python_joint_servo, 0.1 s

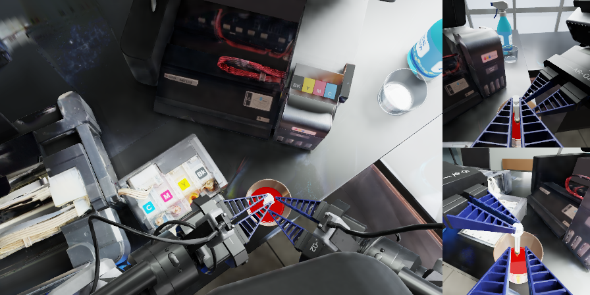R joints 38 -51 28 -136 -3 -1 -81, 219 -104 72, 72 62 -31, 65 -76 0, 23. L joints -17 49 -59 -127 34 9 96, 230 -85 107, 29 -93 -21, -96 -29 0, 12. Camera 171 6 929, 20 -6 -98, -28 -96 0
right.servo_j([0.658, -0.895, 0.497, -2.371, -0.060, -0.021, -1.415])
right.gripper.move(0.023)
left.servo_j([-0.290, 0.858, -1.036, -2.211, 0.591, 0.159, 1.679])
left.gripper.move(0.012)

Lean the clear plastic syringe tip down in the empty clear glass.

right.servo_j([0.646, -0.887, 0.503, -2.367, -0.059, -0.010, -1.416])
right.gripper.move(0.022)
left.servo_j([-0.298, 0.859, -1.048, -2.196, 0.594, 0.145, 1.681])
left.gripper.move(0.000)
